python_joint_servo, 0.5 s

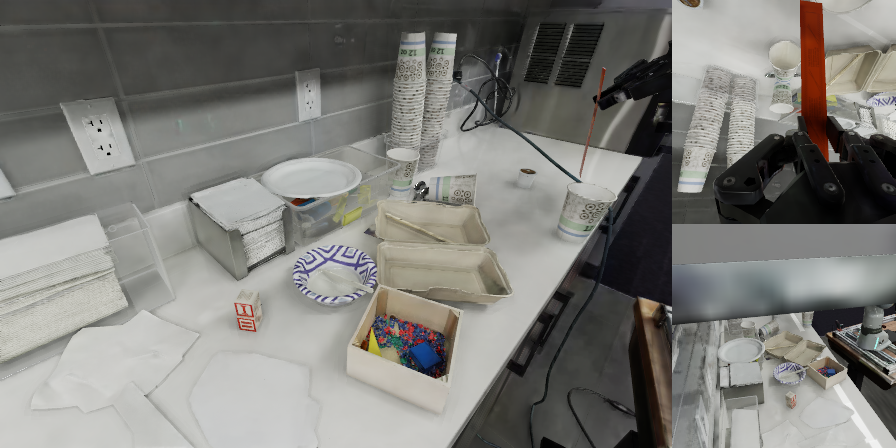R joints -25 -35 -40 -147 34 130 -97, 306 -342 289, 73 16 -66, -23 97 -3, 27. Camera 388 501 432, 45 -71 -54, -84 -54 0
arm.servo_j([-0.431, -0.608, -0.696, -2.562, 0.586, 2.273, -1.686])
arm.gripper.move(0.027)

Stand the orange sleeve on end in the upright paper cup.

arm.servo_j([-0.450, -0.747, -0.740, -2.675, 0.639, 2.279, -1.742])
arm.gripper.move(0.000)
